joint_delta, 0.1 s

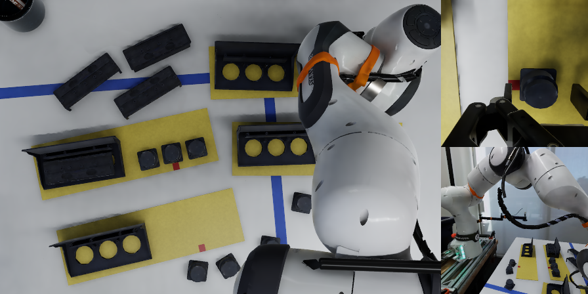R joints -5 56 -22 -88 29 140 54, 629 -280 27, -1 0 -100, 100 -7 -1, 69. Camera 458 72 966, 5 -7 -100, -11 -99 6

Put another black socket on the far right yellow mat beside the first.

R505475493483495491498501
